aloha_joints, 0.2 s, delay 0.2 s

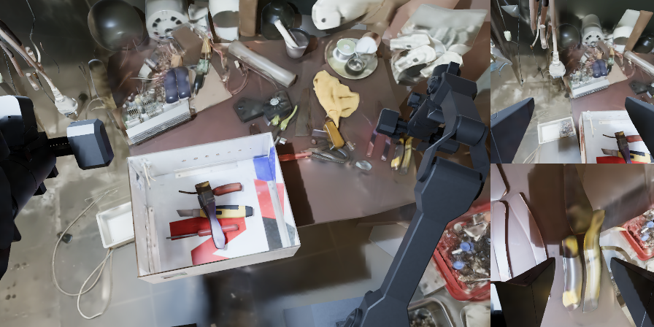R joints -32 151 118 -56 2 -3, 412 -490 24, 0 -5 -100, -49 -87 5, 53. L joints 1 70 74 -43 1 -1, 355 222 391, 78 -1 -63, 1 -100 3, 86. Camera 67 -21 866, 39 -5 -92, -14 -99 0
[0.016, 1.222, 1.292, -0.755, 0.018, -0.018, 1.00, -0.561, 2.632, 2.058, -0.974, 0.042, -0.050, 0.61]

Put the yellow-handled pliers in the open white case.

[0.016, 1.222, 1.292, -0.755, 0.018, -0.018, 1.00, -0.561, 2.662, 2.067, -0.963, 0.042, -0.044, 0.29]
